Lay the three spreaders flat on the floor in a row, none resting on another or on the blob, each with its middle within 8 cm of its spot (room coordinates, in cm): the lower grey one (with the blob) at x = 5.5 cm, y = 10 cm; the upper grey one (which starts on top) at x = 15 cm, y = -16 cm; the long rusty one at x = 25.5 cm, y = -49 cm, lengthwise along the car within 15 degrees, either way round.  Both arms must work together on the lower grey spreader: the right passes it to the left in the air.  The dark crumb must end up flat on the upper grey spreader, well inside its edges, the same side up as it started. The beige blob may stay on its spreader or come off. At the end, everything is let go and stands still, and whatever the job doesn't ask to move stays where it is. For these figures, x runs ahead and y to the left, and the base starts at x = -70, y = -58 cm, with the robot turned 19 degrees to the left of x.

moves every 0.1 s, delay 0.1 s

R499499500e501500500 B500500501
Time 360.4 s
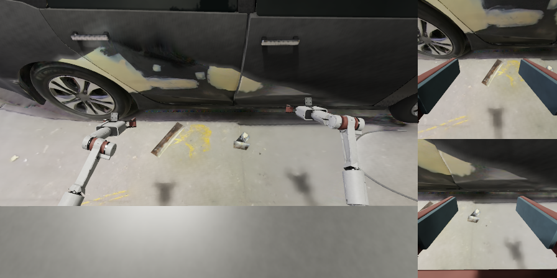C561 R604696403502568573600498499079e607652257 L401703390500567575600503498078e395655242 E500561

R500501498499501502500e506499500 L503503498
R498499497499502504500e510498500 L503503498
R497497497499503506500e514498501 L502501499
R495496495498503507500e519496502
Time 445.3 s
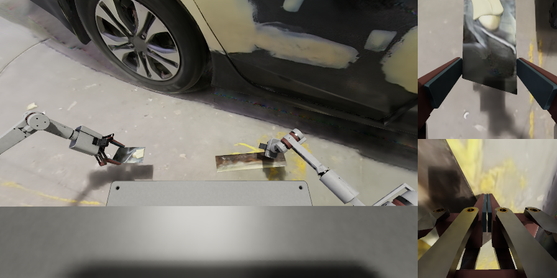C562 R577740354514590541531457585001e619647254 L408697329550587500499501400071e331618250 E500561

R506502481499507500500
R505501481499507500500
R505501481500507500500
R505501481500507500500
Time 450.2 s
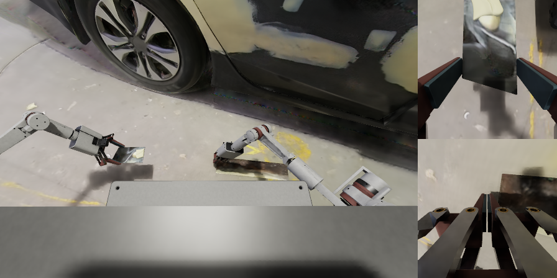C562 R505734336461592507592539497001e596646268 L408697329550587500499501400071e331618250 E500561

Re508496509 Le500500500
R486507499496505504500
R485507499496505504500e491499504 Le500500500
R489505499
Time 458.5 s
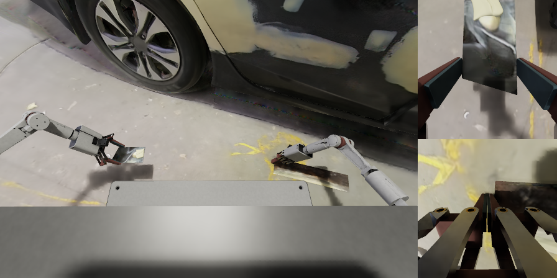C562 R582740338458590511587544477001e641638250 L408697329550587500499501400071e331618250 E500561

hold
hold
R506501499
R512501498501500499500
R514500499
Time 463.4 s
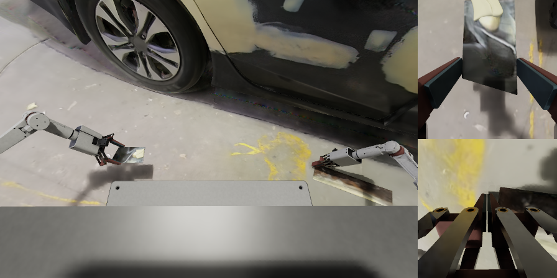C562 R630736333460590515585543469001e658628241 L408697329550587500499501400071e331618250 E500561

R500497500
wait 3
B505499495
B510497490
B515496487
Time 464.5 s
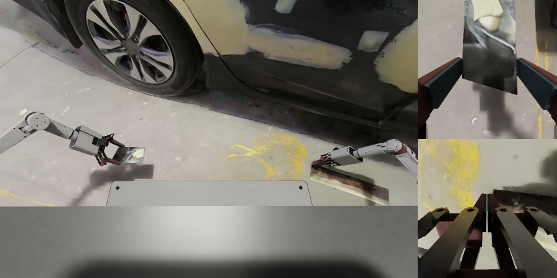C561 R632731340460590516585543468001e659624247 L410693340550587500498501400071e332614262 E500561

B518495482
B518495482
B518495482
B519495482
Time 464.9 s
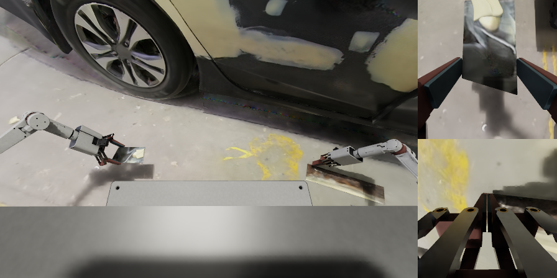C562 R632733339460590514586543471001e662625247 L410695332550587501501501400071e335616251 E500561

B519495482
B519495482
B519495482
B518494483
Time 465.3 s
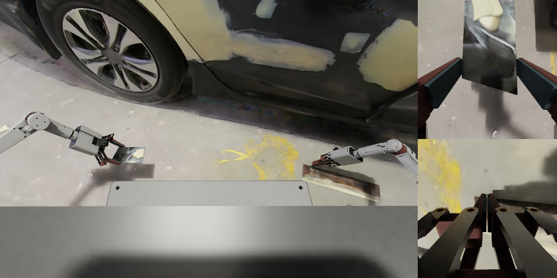C560 R635729344460590515585543470001e664621252 L413691339550587501500501400071e337612259 E500561

B518494482
B518494482
B518494482
B518494482
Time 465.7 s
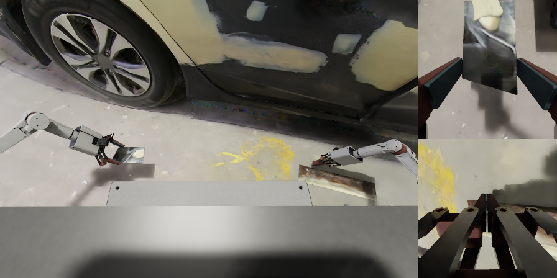C561 R633732344460590514586543471001e663624252 L411694338550587501501501400071e335615258 E500561

B518494482
B518493482
B513495487
B509496492
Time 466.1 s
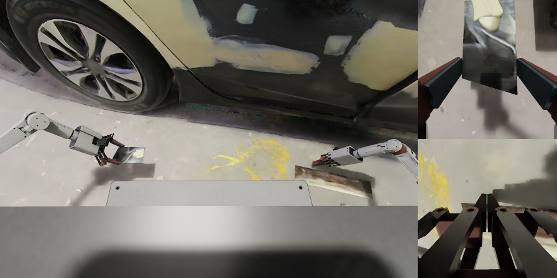C562 R632734341460590515585543470001e661626249 L410696336550587501500501400071e334617256 E500561

hold
hold
hold
hold
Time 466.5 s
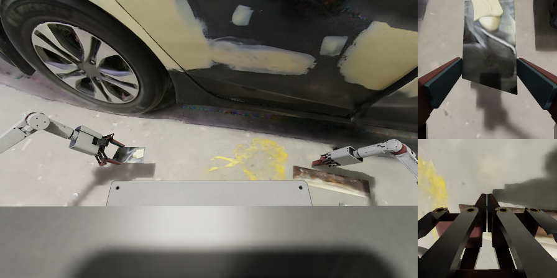C561 R630731341460590514586543471001e660623248 L408693335550587501501501400071e333614255 E500561

hold
R502498497500500500540 L504502501
R503495494500500500540 L508503502
R509494485497507500540 L517505504500501500490
R513494478494513499540 L525507506
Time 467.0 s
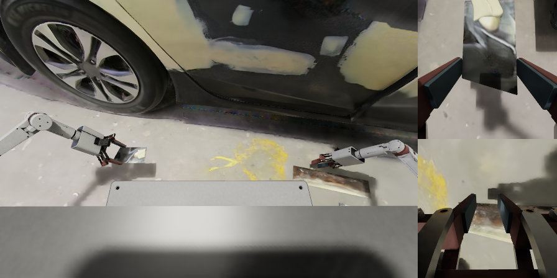C561 R632729338460591514584542466044e662622245 L411694336549587501500501400071e335616257 E500561

R519497469490520497531 L536509508500502500490
R521498464487526496518 L542511510500503500490
R522499462488528495505 L546511511500503499490
R522500462489528495500 L548512512500503499490
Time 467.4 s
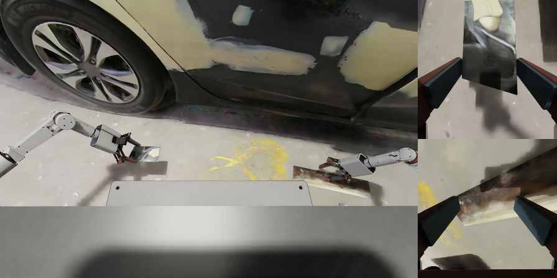C561 R640728324470595512566529431075e668616235 L428699340550587499497501400071e345623264 E500561

R522501461489528495500 L548512512500503500490
R523501462490528495500 L548512512500503500490
R522500462491528494500 L549512511
R522500461492529494500 L549512511500503499490
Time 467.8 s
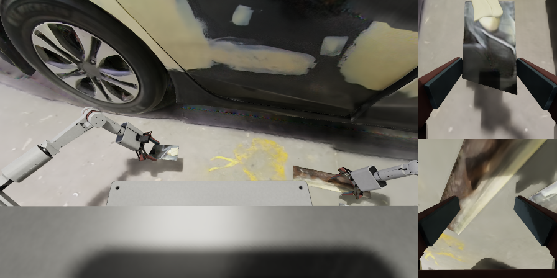C561 R650728308482598507531513406075e673609225 L447705344549587497494500400071e360629273 E500561

R521501462493529494500 L548512511500503499490
R522503461493529493500 L548512512500503500490
R521506463494528493500 L548514511
R521509463495528493500 L547516511500503499490
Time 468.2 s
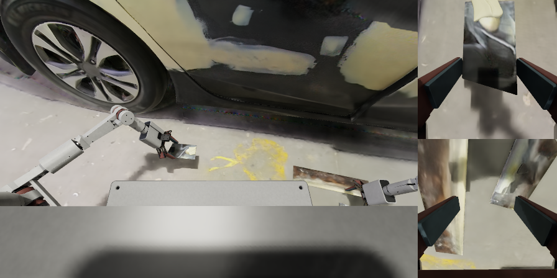C561 R659730293494600503486502401075e675604217 L467711349549587495490500401071e376633282 E500561

R517513469497521495500 L543523510500503499490
R513515474498513497500 L540528510500502500490
R509512482499506498500 L534533507500503500490
R505509488 L529535506
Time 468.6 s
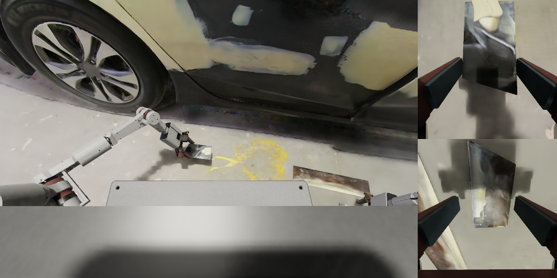C561 R665734282500600501465501407075e675602212 L483723353549587493485501401071e392633288 E500561

R502505494e501499499 L516520503e517494513
R501502498 L511515501500501500490
Re500500500 L504511503e506494510
Re500500500 L503503500e499493510
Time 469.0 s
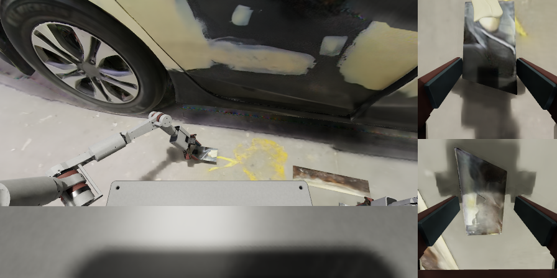C561 R665736280500600500465500406075e675602211 L488731354549587492484500401071e399631293 E500561

Re500500500 Le495493509
L505511502
Re500500500 L505511502e512496507
L506506500499501500490
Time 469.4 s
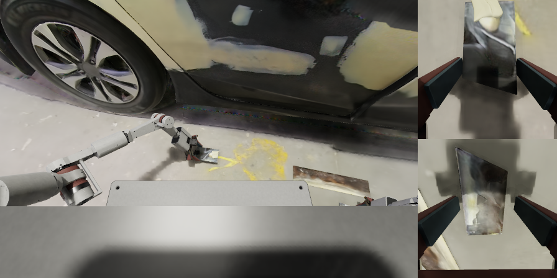C561 R665736280500600500465500406075e675602211 L490733354550587492484501401071e400629296 E500561

Re500500500 L502504501e504495507
L504504501
L501504501
hold
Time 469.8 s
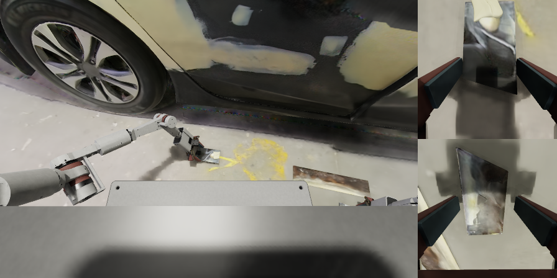C561 R665736280500600500465500406075e675602211 L490735355549587491483500401071e402628298 E500561

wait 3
L500501500
Re500500500 Le499498503
L500503500
L499503501
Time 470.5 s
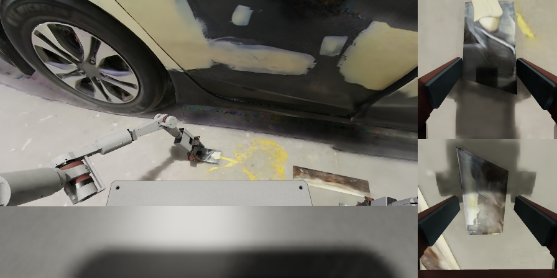C561 R665736280500600500465500406075e675602211 L491735355549587491483500401071e403627298 E500561

L500503500
L500503500
Re500500500 L500503500e499497504
L501502500
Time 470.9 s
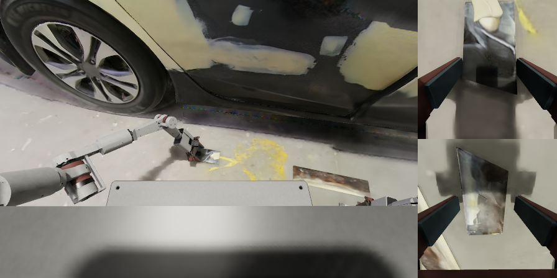C561 R665736280500600500465500406075e675602211 L491736355549587491483500401071e403627299 E500561

L500502500
L500504500
L500504500
Re500500500 L500502500e499498503
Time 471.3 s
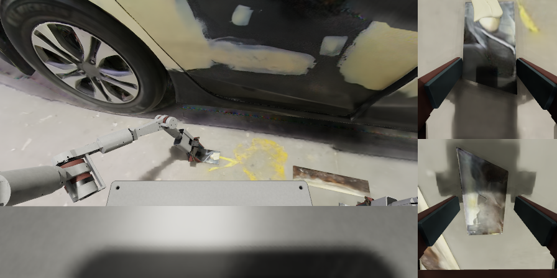C561 R665736280500600500465500406075e676602211 L490738355549587491483500401071e404626300 E500561

L500502500
L500504500
L500504500
Re500500500 L500502500e499498503
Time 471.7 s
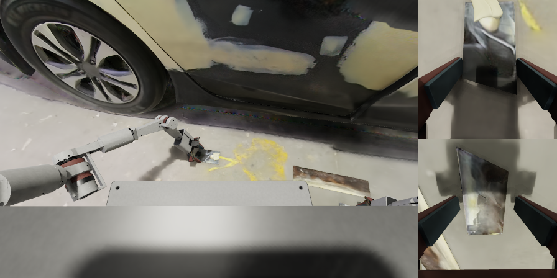C561 R665736280500600500465500406075e676601211 L490738355549587491483500401071e404626300 E500561

L500500500
hold
hold
hold
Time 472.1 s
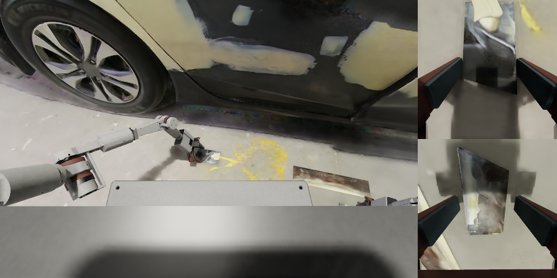C561 R665736280500600500465500406075e676601211 L491738355549587491483500401071e404625301 E500561

hold
L501500500500500500514
L501500500500500500508
L500500500500500500508
hold
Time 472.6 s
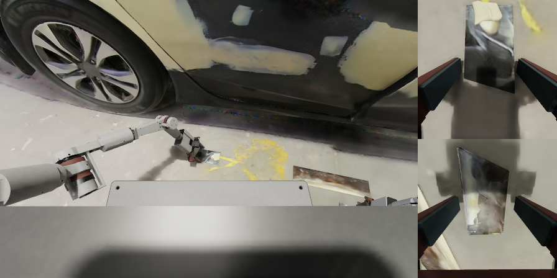C561 R665736280500600500465500406075e676601211 L491738355549587491483500401077e404625301 E500561

hold
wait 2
L498495500
L497490499
L488479497
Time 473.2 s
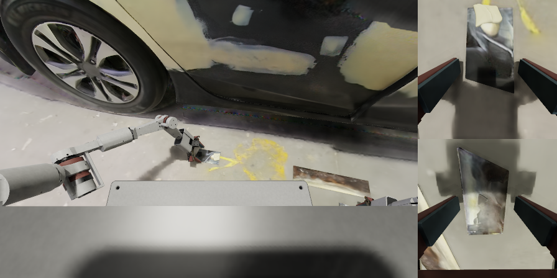C561 R665736280500600500465500406075e676601211 L491736355550586492483500401077e400626300 E500561

L479471495e467512481
L462474492e459515473
L453478489
L444481488
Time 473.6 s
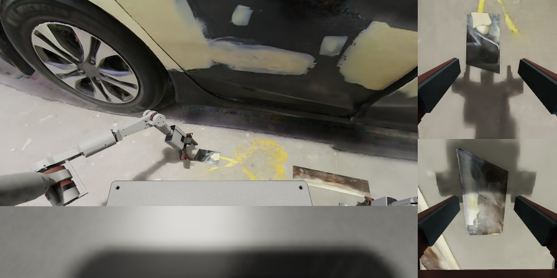C561 R665736280500600500465500406075e676601211 L477724352549587492483500402077e385628293 E500561

L445481487
L445482486e453496476
L445482487e455494475
L452484489
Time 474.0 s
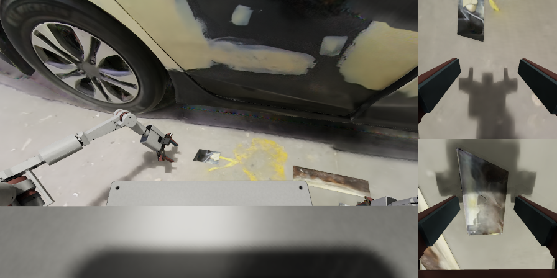C561 R665736280500600500465500406075e676601211 L455716346550586492483500401077e365626285 E500561

L458486491
L472491493
L482495496
L492498498
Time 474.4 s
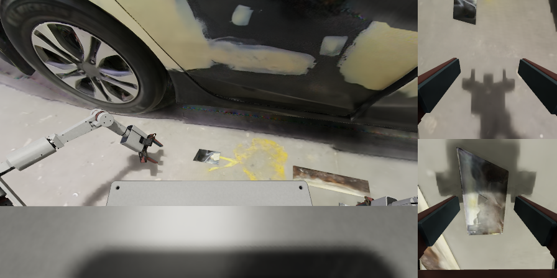C561 R665736280500600500465500406075e676601212 L442711343549587492483500401077e354622280 E500561

L497500500
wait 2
R499501501
R499503502
R499503502
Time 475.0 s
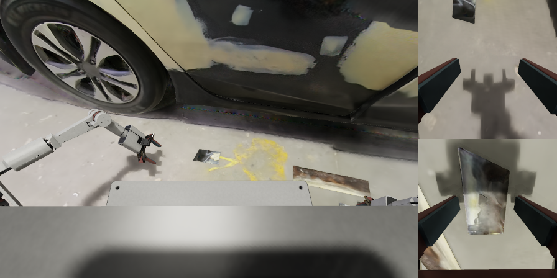C561 R665736281501600501465501406075e675602212 L441711343549587492483500401077e353622279 E500561

R498503502500501501500
R498503503
R499502502
R499502502
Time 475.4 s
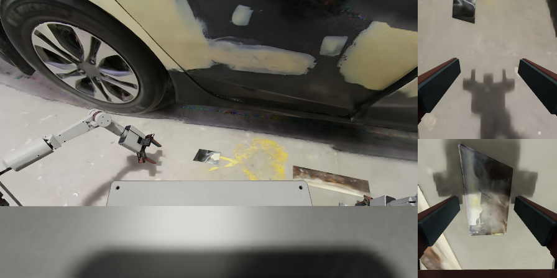C561 R665737282500600501464501407075e675603212 L441711343549587492483500401077e353622279 E500561

R499504502
R499503502
R499503501
R499504501
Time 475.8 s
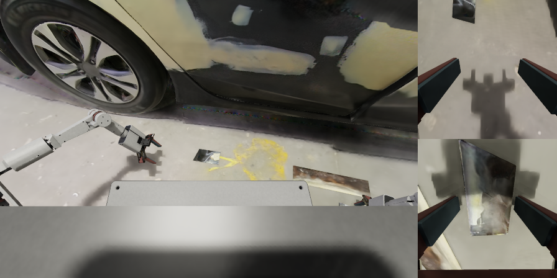C561 R665738282500600501464500407075e674604213 L441711343549587492483500401077e353622279 E500561

R499504501
R499503501
R500504500
R500504500
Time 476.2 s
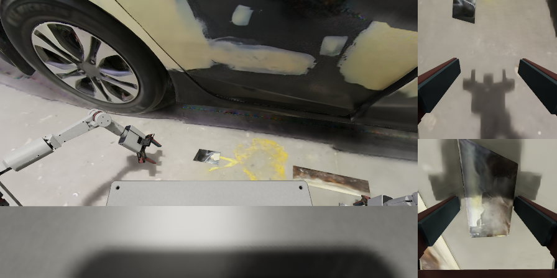C561 R665740283500600500464500407075e674605213 L441711343549587492483500401077e353622279 E500561

R499504500
R499504500
R500504500
R500500500
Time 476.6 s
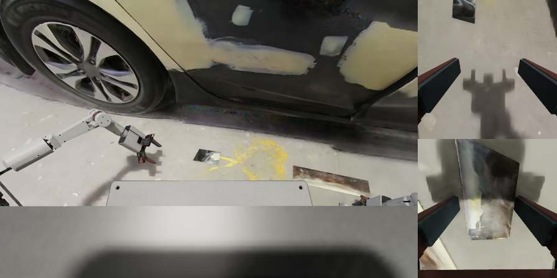C561 R664741282500600500464500407077e673606213 L442711343549587492483500401077e353622279 E500561

R500500500
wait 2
R500500500500500500495
R500498500500500500495
R500498500500500500492
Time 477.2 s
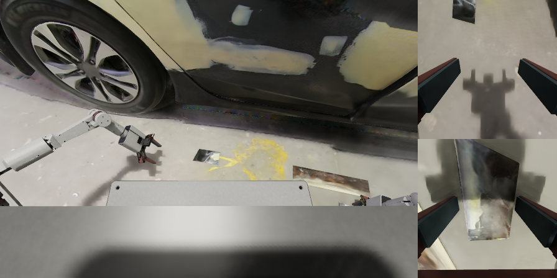C561 R664741283500600500464500407075e673606213 L441711343549587492483500401077e353622279 E500561

R501500500500500500494
R500500500500500500460
R500500500500500500460
R500500500500500500460
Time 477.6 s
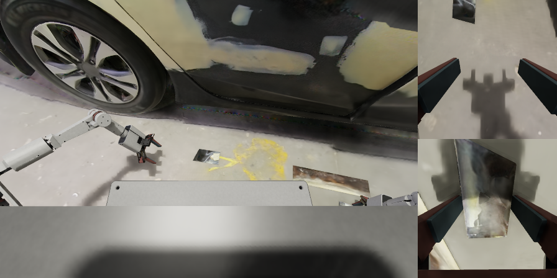C561 R664740283500600501464501407068e673606213 L441711343549587492483500401077e353622279 E500561

R500499500500500500460
R500500500500500500460
hold
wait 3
R498497500500500500507
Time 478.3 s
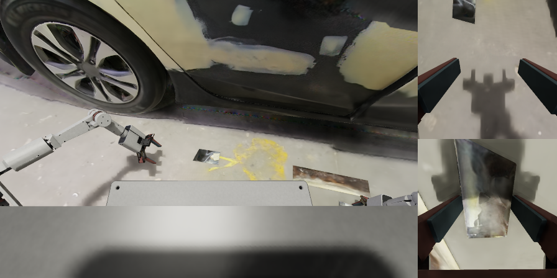C561 R664740283500600501464501407067e674605213 L441711343549587492483500401077e353622279 E500561

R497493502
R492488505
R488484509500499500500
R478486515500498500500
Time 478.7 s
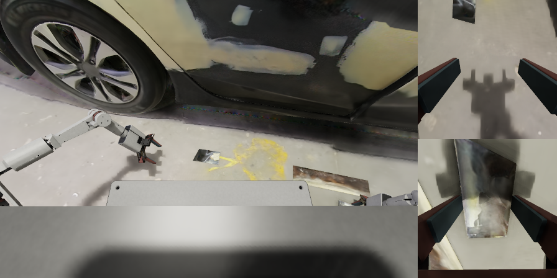C561 R661735284499600500465500406068e674605214 L441711343549587492483500401077e353622279 E500561

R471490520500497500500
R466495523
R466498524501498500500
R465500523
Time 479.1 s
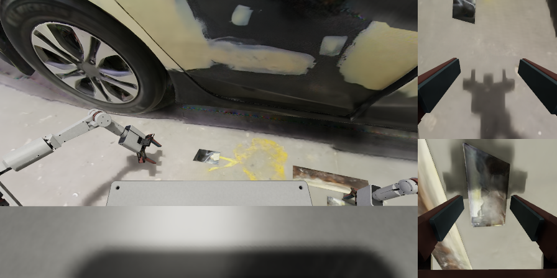C561 R649732293500600500467500405064e671610219 L441711343549587492483500401077e353622279 E500561

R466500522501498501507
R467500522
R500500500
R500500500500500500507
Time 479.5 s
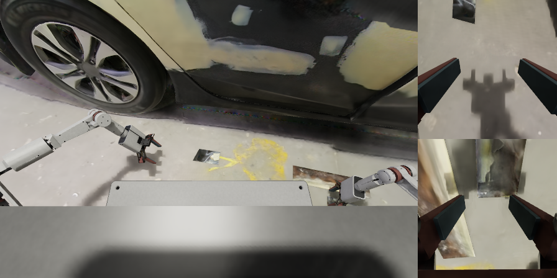C561 R638732299499600501469501405062e667616223 L441711343549587492483500401077e353622279 E500561

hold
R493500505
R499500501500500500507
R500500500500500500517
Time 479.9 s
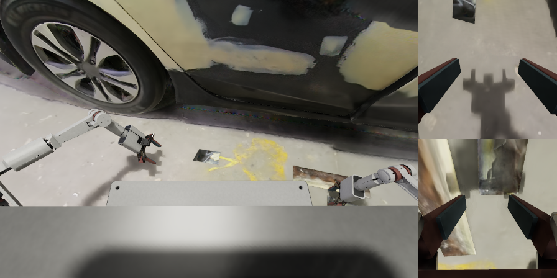C561 R638732300500600501469501405060e667616224 L441711343549587492483500401077e353622279 E500561

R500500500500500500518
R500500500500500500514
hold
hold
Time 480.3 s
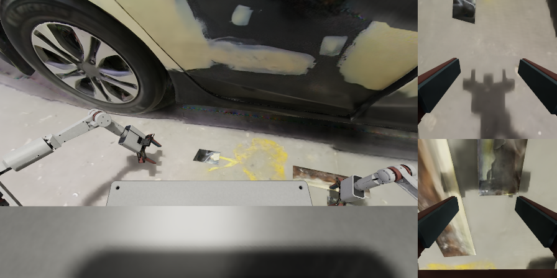C561 R638732300500600501469501405077e667616224 L441711343549587492483500401077e353622279 E500561

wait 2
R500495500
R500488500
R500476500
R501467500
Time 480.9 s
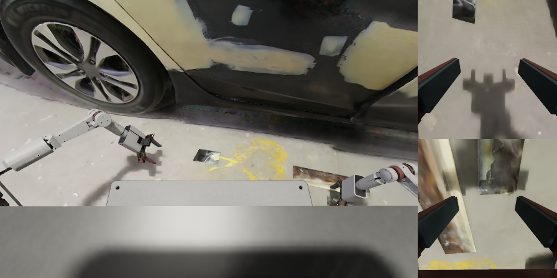C561 R638726299500600501469500405077e669614223 L441711343549587492483500401077e353622279 E500561

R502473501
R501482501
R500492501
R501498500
